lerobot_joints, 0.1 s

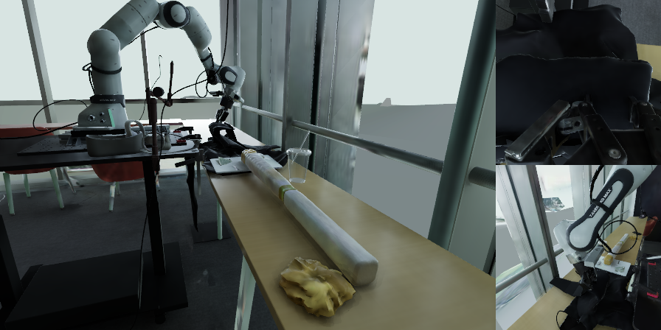R joints 18 47 7 -94 0 117 16, 503 252 154, -43 -6 -90, -13 99 -1, 38. Camera 258 -1316 372, 25 93 -28, 96 -26 0
{"j1.pos": 17.8, "j2.pos": 47.4, "j3.pos": 7.1, "j4.pos": -93.6, "j5.pos": 0.4, "j6.pos": 116.8, "j7.pos": 15.8, "grip.pos": 43}

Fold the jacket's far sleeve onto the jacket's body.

{"j1.pos": 16.9, "j2.pos": 55.1, "j3.pos": 7.6, "j4.pos": -82.5, "j5.pos": 2.3, "j6.pos": 106.5, "j7.pos": 15.8, "grip.pos": 0}
